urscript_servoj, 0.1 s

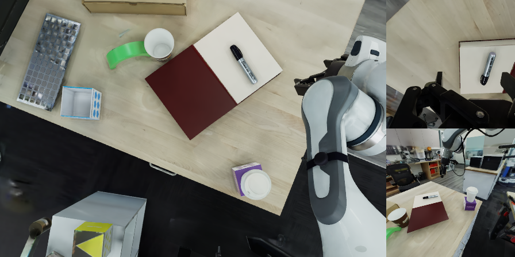R joints 11 40 -15 -78 32 129 -61, 790 52 204, 24 24 -94, -70 72 0, 88. Camera 552 320 1026, 4 1 -100, 21 -98 0
servoj([0.1950, 0.7024, -0.2584, -1.3661, 0.5622, 2.2529, -1.0711])
rq_move(0)

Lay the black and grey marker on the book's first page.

halt
